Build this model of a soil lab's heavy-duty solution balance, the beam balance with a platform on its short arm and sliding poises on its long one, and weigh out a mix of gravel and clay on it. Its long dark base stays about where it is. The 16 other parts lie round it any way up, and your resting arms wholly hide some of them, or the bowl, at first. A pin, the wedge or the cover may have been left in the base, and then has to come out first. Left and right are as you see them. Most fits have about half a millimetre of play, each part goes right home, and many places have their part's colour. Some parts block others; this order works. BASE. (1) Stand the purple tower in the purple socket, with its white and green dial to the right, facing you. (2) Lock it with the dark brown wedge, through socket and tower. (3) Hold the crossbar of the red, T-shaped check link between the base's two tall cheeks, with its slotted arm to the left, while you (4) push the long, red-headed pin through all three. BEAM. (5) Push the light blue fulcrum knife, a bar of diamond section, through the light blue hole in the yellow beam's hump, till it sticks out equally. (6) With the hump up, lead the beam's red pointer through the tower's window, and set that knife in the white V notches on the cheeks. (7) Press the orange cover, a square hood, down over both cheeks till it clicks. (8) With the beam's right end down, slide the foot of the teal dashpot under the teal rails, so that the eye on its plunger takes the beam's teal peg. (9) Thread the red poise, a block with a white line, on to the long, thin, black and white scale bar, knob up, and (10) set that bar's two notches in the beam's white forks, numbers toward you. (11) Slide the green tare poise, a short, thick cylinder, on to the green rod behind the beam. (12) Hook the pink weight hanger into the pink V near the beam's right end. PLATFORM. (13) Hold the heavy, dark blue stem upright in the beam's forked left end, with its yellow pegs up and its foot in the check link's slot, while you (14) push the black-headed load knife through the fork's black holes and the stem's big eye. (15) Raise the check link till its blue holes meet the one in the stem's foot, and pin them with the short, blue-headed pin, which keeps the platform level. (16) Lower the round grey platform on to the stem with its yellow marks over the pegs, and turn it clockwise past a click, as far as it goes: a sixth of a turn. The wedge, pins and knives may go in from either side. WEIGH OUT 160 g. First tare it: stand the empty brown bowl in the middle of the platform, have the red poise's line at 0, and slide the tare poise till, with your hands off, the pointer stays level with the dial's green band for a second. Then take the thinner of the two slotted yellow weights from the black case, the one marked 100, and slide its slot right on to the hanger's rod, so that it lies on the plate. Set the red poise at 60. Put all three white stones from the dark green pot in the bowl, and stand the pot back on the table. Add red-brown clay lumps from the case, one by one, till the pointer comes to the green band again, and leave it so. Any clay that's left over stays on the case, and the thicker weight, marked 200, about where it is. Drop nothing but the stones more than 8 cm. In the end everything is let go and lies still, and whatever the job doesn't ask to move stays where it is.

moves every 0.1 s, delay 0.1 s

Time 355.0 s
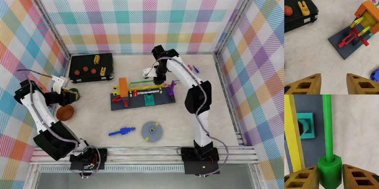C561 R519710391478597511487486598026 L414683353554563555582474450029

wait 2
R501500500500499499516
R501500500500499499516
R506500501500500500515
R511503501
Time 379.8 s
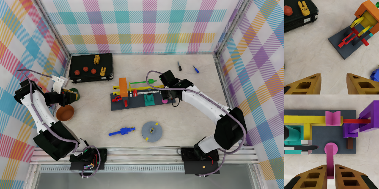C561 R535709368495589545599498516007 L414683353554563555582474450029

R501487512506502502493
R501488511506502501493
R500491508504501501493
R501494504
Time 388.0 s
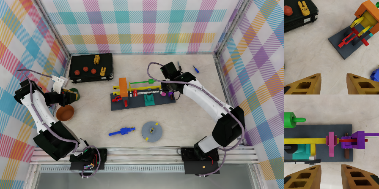C561 R535699374493587549599499514023 L414683353554563555582474450029

R501498501
hold
hold
hold
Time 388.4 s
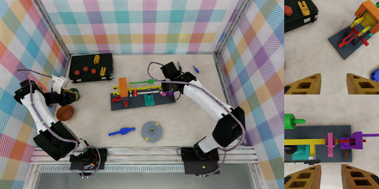C561 R535698374494586550599499514023 L414683353554563555582474450029

hold
hold
R497495515500501502511 L507504497498502503512
R495489528499502504511 L514508494497505506512
R494489532499501505506 L516510493496505508507
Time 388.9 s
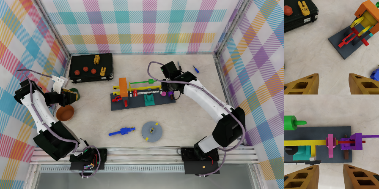C561 R535696376493585552599500514031 L414684353554564555582474449038

R497501536497501505500 L519513491496506510500
R498512535495499504500 L518514491496506512500
R497512538495498504500 L517516491495506513500
R503517538498497504500 L520519490494507515500
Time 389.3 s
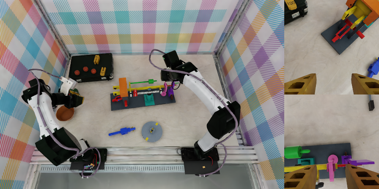C561 R535690390491583555600505508034 L423687349554571546578478442041

R509523537501497504500 L522522489493507517500
R509524531502496503500 L518520491494505516500
R510530533505496503500 L517520491494505517500
R512538533505495502500 L517521492495505519500
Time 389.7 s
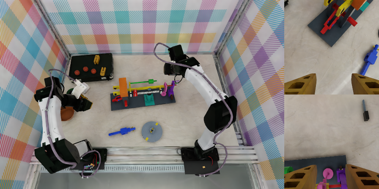C561 R540691400491580559600507507034 L433692345549580535573484434041

R510539529504495502500 L515520493495504517500
R512536532506495502500 L516520493496504518500
R512534534507495502500 L518521494496504520500
R508530529506495502500 L514518496497503517500
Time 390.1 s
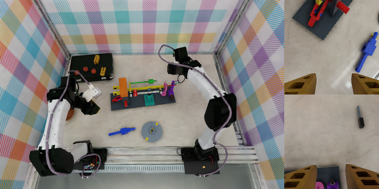C561 R547699407491577563600507507034 L442698340540589522566489426041

R509531528506495502500 L514518497497502518500
R508531526506495502500 L515520498497502519500
R505528522505495502500 L515519499498503516500
R507530522504496502500 L516521498497502517500
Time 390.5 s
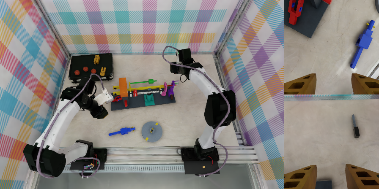C561 R551702413491573567600506507034 L450702336530594514559493419041

R507530521505495502500 L518522498498503519500
R505529517504495502500 L517518500499503516500
R507532517504495501500 L518518501499503517500
R508533517505495501500 L521516501500503518500
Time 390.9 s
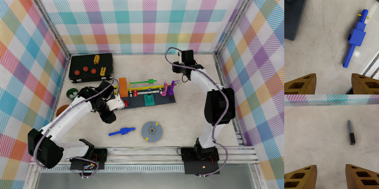C561 R555706417491570571600506507034 L458708332516599504552495415041

R506530515504495501500 L520512503501504515500
R508533514505496501500 L523512502501505515500
R509533514506495501500 L524512501501506516500
R506531512505495501500 L521510501501505514500
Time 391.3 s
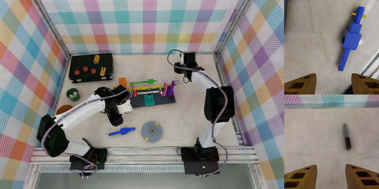C561 R559711421491566574600505507034 L466714330502600498545497411041

R508534511506495500500 L521512496499506516500
R508534510508495500500 L520513494499507518500
R506531507507495500500 L517510496499507516500
R508534507508495499500 L517513493498508518500
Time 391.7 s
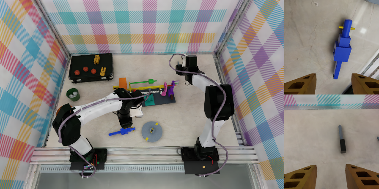C561 R563717423491562578600504508034 L476719327490599494536497407041

R508532507509495499500 L514511493498507519500
R508531506509495499500 L513510494498507518500
R508532506508495499500 L503515493499506515500
R507528507509495500500 L491515495500504513500
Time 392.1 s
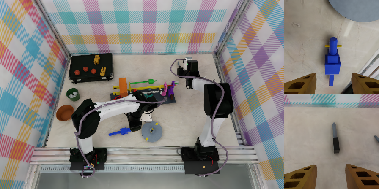C561 R567723424493558581600501508034 L485724324478597490528496404041

R505526506509495500500 L488514498501503511500
R503523504507495500500 L487513499502502510500
R499520505505495500500 L488511499502502509500
R497518506503495500500 L489509500502502508500
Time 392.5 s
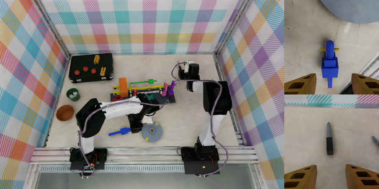C561 R570728426493552585600500508034 L485727323474596489527496404041

R497519507502495500500 L492507501503502507500
R497519507502495500500 L492507501503502507500
R497516509502495501500 L492507501503502507500
R497512512503495501500 L492507502503502506500
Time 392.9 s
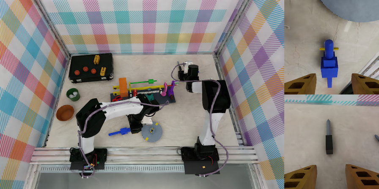C561 R570732426493553585600499509034 L484727323473596489526496404041

R497508512504495501500 L492506502502501505500
R498507509504496501500 L495503502502501503500
R498508505503496501500 L498501502
R498508505503496501500
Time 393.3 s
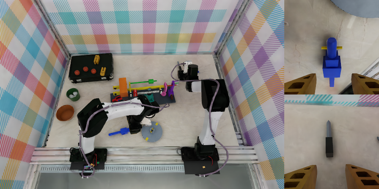C561 R569732428492552585600499509034 L482728323468594491525499403041

R498509504502496501500
R498509504502496501500
R498508503501496501500
R498503503502497500500
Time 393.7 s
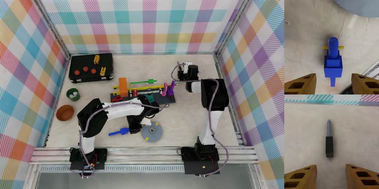C561 R569734429491551585599500511034 L482729324468594492525500403041

R498498502
R498496502
hold
hold
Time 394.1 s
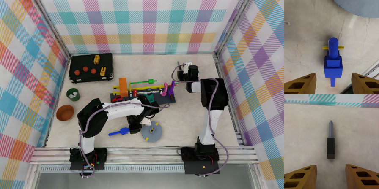C561 R569734430489549586599500513034 L482729324468594492525500403041

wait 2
R499505506
R497509512
R497509511
R497512509
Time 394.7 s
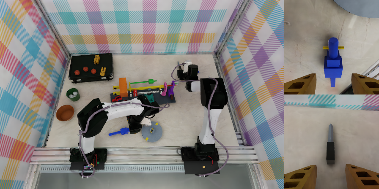C561 R569735433489548587599499513034 L482729324468594492525500403041

R498511508
R498510510
R499510508
R499509506
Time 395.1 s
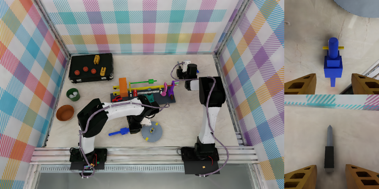C561 R569737436489548587599499513034 L482729324468594492525500403041

R498509505
R498509506
R498511506
R498510503497501500500
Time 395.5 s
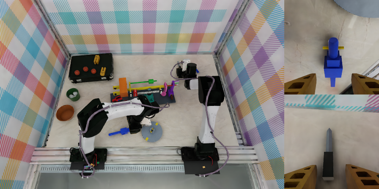C561 R569737439489547587599499513034 L482729324468594492525500403041

R498510500497501500500
R498509497497501500500
R498509497497501500500
R498508497497501500500
R498508497497501500500
R498508497497501500500
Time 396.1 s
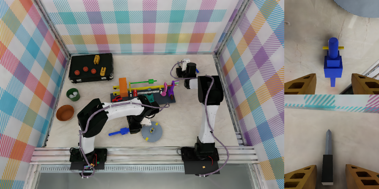C561 R569738440489547587599499513034 L482729324468594492525500403041

R498506498497501500500
R498505498
R500504498
R502502499
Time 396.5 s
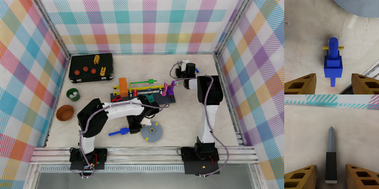C561 R567740439488549586599500514034 L482729324468594492525500403041

R503501500
R502500500
hold
hold
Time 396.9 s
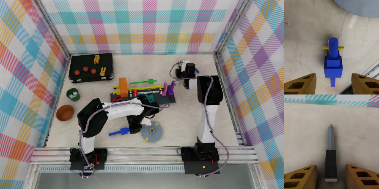C561 R568740439489550586599500513034 L482729324468594492525500403041

hold
R501499500500500500466
R501499500500500500466
R500499501501500500487
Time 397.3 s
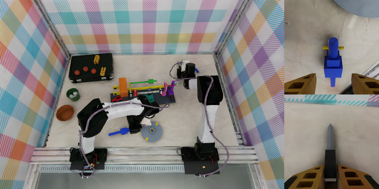C561 R568740439489550586599500513012 L482729324468594492525500403041

R500499500501500500488
R500499500501500500488
R500499501501500500488
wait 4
L499503500
L498506500
L496510500
L497512500
L497513501
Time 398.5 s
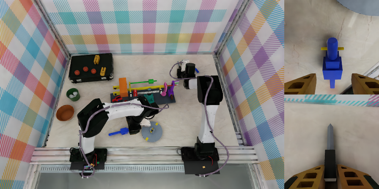C561 R568740439489550586599500513012 L481731323467594492525500403041

L498514502
L500510503
L500509503
L500508504
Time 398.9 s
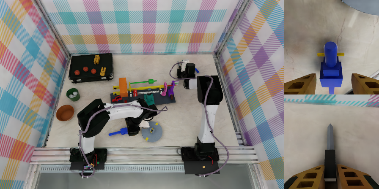C561 R568740439489550586599500513012 L480734322467594492525500403041

L498509503
L498510503
L498510502
L498510502
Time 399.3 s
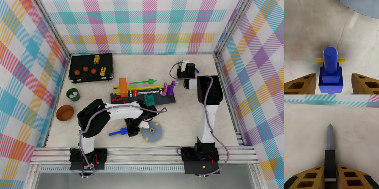C561 R568740439489549586599500513012 L479737322468594492525500403041

L499508503
L500506503
L500504503
L499503503
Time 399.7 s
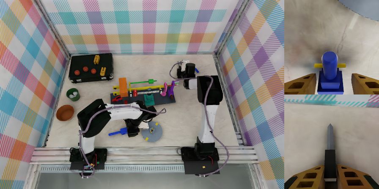C561 R568740439489549586599500513012 L479738322468595492525501403041

L498503503
L498503503
L498503502
L498502502
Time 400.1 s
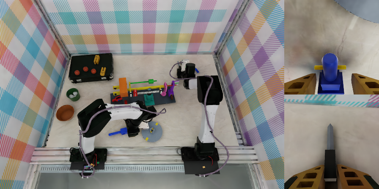C561 R568740439489549586599500513012 L479739322468595492524500403041

L499501502
hold
hold
hold
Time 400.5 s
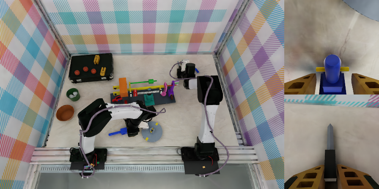C561 R568740439489549586599500513012 L479739322468594492524500403041

hold
L500499500500499500460
L500499500500499500460
L500499500500499500480
L500499500500499500481
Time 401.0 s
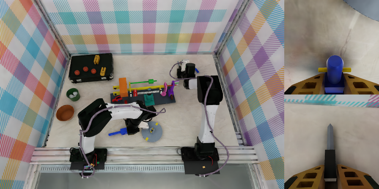C561 R568740439489549586599500513012 L479739323468594492524500403020

L500499500500499500481
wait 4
R500496499 L500495500
R500492499 L500492500
R500488499 L500488500
R500485499 L500484500
R500481499 L500478499
R500477499 L498473498
R500470499 L495465497
R500463499 L493459497
